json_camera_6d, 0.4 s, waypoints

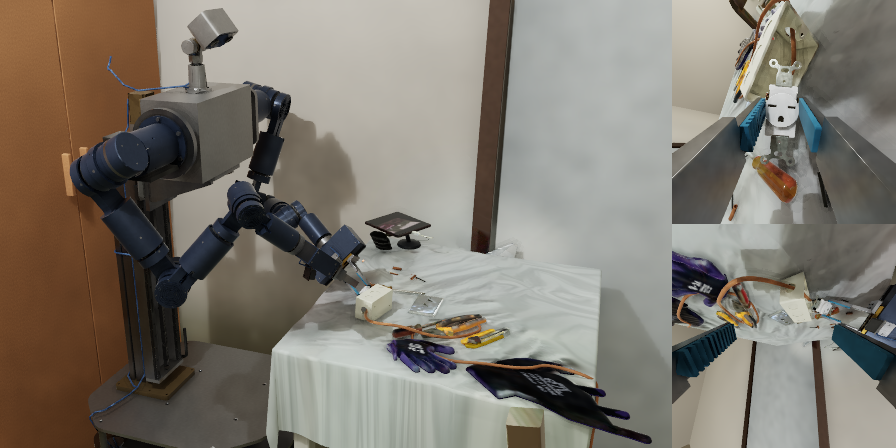R 15 124 1765, 66 47 59, -51 -29 81, 92. L 68 169 1951, 57 68 -46, -69 70 19, 31. Camera 871, 0 -94 -34
{"right": {"position": [0.015, 0.124, 1.765], "rotation": [-0.554, 0.831, -0.047, -0.509, -0.294, 0.809], "gripper": 0.092}, "left": {"position": [0.068, 0.169, 1.951], "rotation": [-0.450, -0.212, -0.867, -0.690, 0.700, 0.187], "gripper": 0.031}}

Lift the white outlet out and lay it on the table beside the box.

{"right": {"position": [0.014, 0.120, 1.763], "rotation": [-0.554, 0.831, -0.050, -0.512, -0.292, 0.808], "gripper": 0.091}, "left": {"position": [0.067, 0.172, 1.951], "rotation": [-0.445, -0.207, -0.871, -0.695, 0.694, 0.189], "gripper": 0.021}}
